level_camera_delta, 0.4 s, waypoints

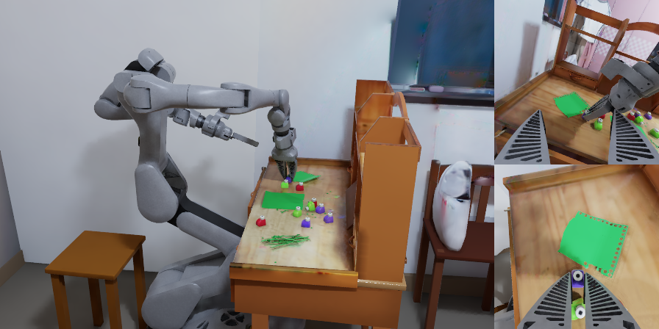R 176 768 1946, 16 93 33, 91 -1 -42, 22. L 37 647 2029, 92 37 -10, 2 -31 -95, 119. Camera 795, 0 34 94, 100 0 0

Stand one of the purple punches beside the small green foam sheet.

R498505501500500501495 L500500500500500500499
